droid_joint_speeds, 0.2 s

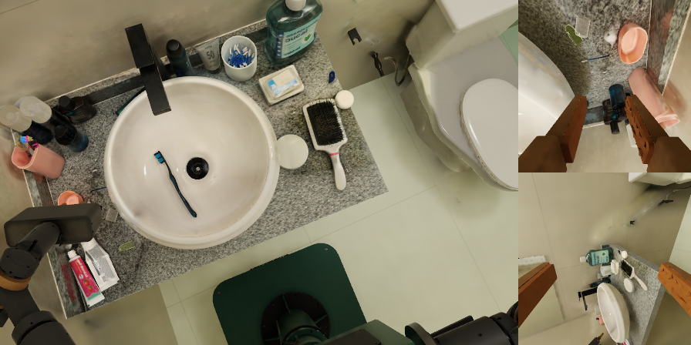R joints 156 12 106 146 109 -88 -33, 184 -492 296, 92 1 -38, -38 0 -92, 72. L joints 134 -123 119 90 115 -47 54, 529 337 181, 38 -3 -92, 29 95 9, 27. Camera 314 16 1122, 15 -6 -99, -37 -93 0

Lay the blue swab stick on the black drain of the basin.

[0.00, 0.00, 0.00, 0.00, 0.00, 0.00, 0.00, 0.00, 0.46, 0.26, 0.03, -0.77, 0.62, -0.44, 0.87, 0.66]
